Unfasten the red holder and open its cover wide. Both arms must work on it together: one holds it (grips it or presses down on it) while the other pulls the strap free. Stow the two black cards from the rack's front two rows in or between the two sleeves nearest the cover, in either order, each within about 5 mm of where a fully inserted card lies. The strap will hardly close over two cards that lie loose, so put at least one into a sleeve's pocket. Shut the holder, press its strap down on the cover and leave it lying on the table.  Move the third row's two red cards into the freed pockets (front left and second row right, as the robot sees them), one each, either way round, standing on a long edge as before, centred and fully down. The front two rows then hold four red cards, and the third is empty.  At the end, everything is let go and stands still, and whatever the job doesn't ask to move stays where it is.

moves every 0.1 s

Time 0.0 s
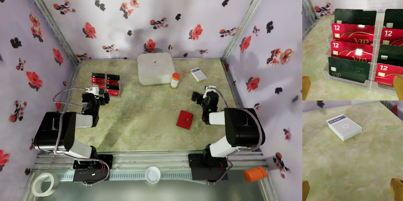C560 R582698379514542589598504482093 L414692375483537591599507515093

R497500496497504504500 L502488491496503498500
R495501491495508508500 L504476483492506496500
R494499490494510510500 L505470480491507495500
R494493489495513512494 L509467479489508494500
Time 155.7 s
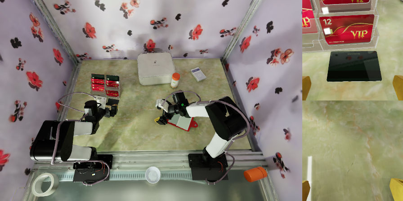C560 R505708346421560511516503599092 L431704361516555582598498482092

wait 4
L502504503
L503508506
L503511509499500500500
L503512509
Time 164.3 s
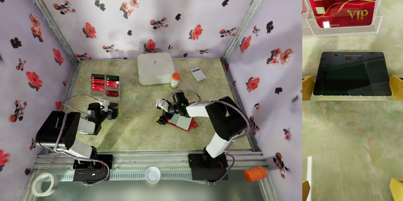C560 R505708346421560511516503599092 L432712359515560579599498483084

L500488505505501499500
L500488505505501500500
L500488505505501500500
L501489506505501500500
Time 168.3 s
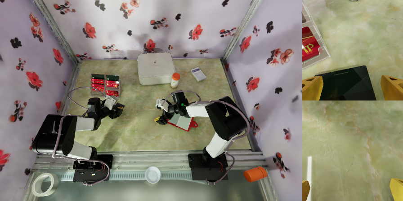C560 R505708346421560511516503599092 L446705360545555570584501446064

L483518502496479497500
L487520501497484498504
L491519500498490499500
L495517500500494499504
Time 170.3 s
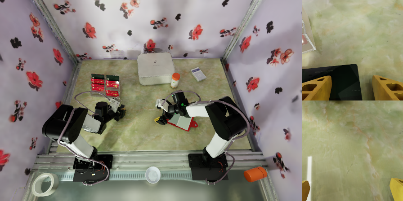C560 R505708346421560511516503599092 L451712359542555572587497451045

L504508492
L501508494
L500508494
L500508494
L500508494
L500508494
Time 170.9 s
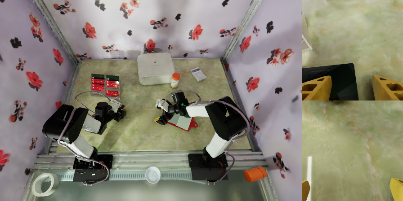C560 R505708346421560511516503599092 L452712358543556571587497450045

L500506495
L500506495
L500506496
L500506496
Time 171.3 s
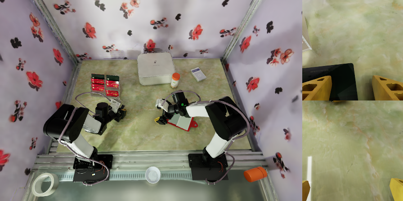C560 R505708346421560511516503599092 L452712358543555572587498450045

L499506496
L499506496
L500506496
L500505496
L499505496
L500499497
L500493499
L496491499498498500514
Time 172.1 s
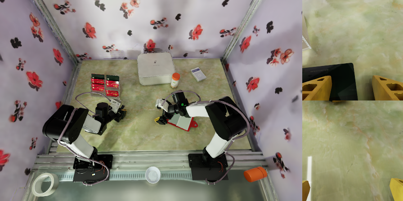C560 R505708346421560511516503599092 L452712357543556571587498450048

L492490500499497500509
L488490502500495500517
L483490503501494500512
L480490503502492499521
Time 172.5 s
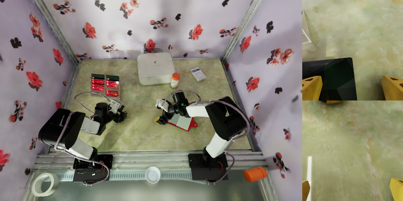C560 R505708346421560511516503599092 L451712356542559569587496451067

L478490504503491499514
L483490505503493499507
L484490506504493500513
L485490506504494500513
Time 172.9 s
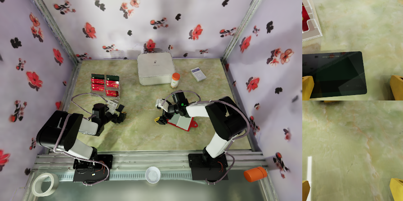C560 R505708346421560511516503599092 L447712355539559571589496454089

L484490505504493499507
L484492507503494499500
L486493507503495499500
L487495508503496500500
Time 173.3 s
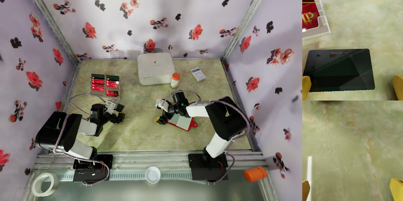C560 R505708346421560511516503599092 L444712355536559572590496458092

L489496508503497500500
L491496507503497500500
L492496507503497499500
L493495506503497499500
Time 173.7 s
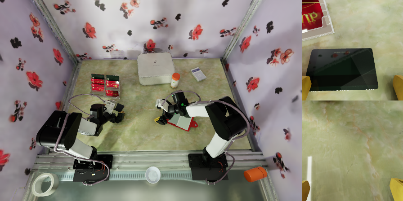C560 R505708346421560511516503599092 L444712356536558573591497458092

L493495505503497499500
L494495505502498499500
L494495505502498499500
L495496504
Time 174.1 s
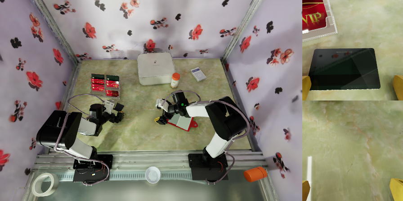C560 R505708346421560511516503599092 L442712356535558574591497459092

L497496504
L499496503
L500496503
L501496503
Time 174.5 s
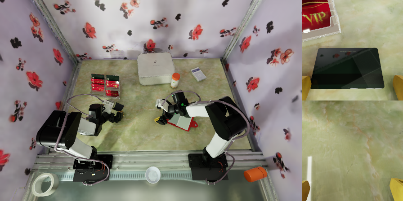C560 R505708346421560511516503599092 L441712356534558574592497460092

L502496502
L502497502
L502496502
L502496502
L502497502
L502497502
L501497502
L501497502
L501497502
L501497502
L501497502
L501497502
L501497502
L501497502
L499497504
L498497505
L498497506
L497497508502499500500
L496497507
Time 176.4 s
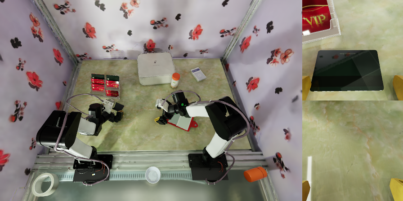C560 R505708346421560511516503599092 L442711357535557574591497460092

L497498506
L497500505
L498502505
L498504504
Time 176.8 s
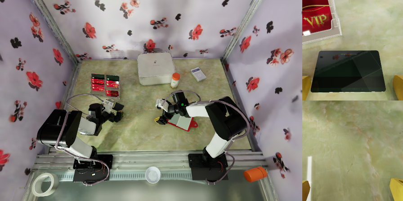C560 R505708346421560511516503599092 L441712357535556575591497460092

L498504504
L498504504
L497506502
L497505501
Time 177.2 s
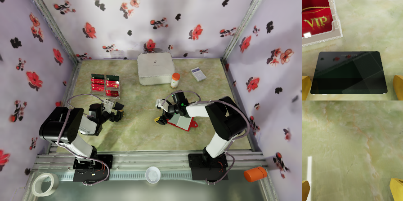C560 R505708346421560511516503599092 L441712358535555576591497460092

L497505500
L497505499
L497505499
L497505499
L498505499
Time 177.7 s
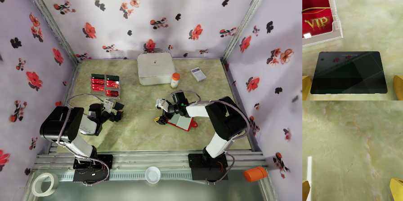C560 R505708346421560511516503599092 L441712359535554576591497460092

L498505499
L498505499
L498505499
L498504498
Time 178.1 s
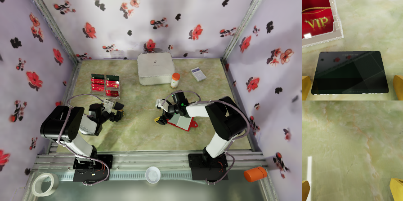C560 R505708346421560511516503599092 L441712359535554576591498460092

L499504498
L499504498
L499505498
L499506498
L499506498498499501495
L499506497498499501495
L499506497497499500495
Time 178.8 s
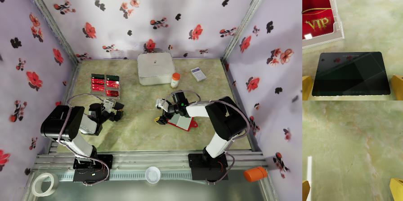C560 R505708346421560511516503599092 L441712359535554577591498459089

L499506496497500500495
L500506496497500500495
L499506496497500500495
L500506496497500500495
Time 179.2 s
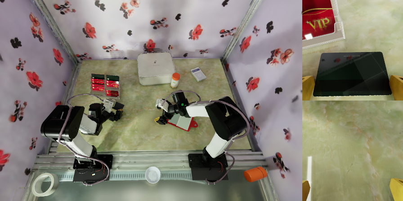C560 R505708346421560511516503599092 L441712359535554577592498460084

L500505496497500500495
L500506496
L500506496497500500508
L500505496
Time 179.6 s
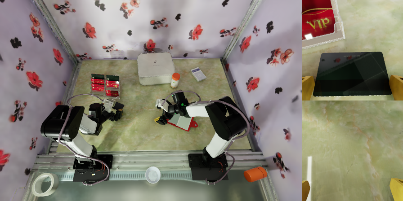C560 R505708346421560511516503599092 L441712359535554577592498460084

L500504496
L500504496
L500504496
L500505496
L500505496
L500504496
L500504497
L500504497
L500504496
L500504496
L500504496
L500504496
R498500499500496499500 L503504496498501500500
R496501499500492499500 L507504495498502500500
R494501498501489498500 L513504493498505500500
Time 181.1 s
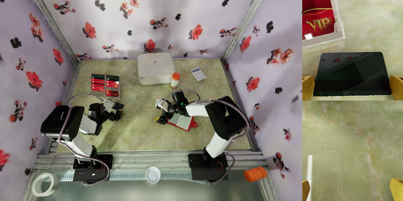C560 R505708347421561509513502599092 L441712360535554577592498460084

R493502497501487498500 L518504492498506500500
R494503494500486497500 L524504490498508500500
R494503492499485497500 L527504488498510500500
R494503491499484497500 L527505487498510500500
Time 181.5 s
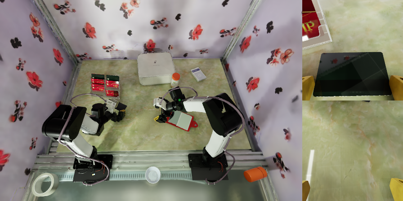C560 R503708348422563501502500600092 L446712359538554575589499455084

R494504489499484498500 L527504486498510500500
R494505488498484497500 L528505485498511500500
R494505487498484497500 L527505484498511500500
R494504487498483497500 L526505484498511500500
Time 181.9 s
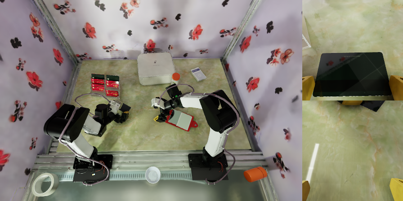C560 R501709347424565492489499599092 L453712357544554572586499449084

R495503487498483498500 L527504483497512500500
R495504487497484498500 L527505482497512500500
R496504486497484497500 L527504481497512500500
R496504485497484497500 L527504479498513501500
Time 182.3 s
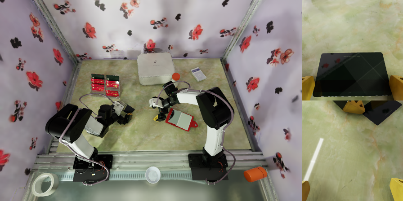C560 R499709347428567483475498597092 L459712354549554569582499442084

R496504485496484497500 L527505479497513501500
R496504485496484497500 L527505478497513501500
R497504485496484497500 L526505478498513501500
R497504483496484497500 L525504477498513501500
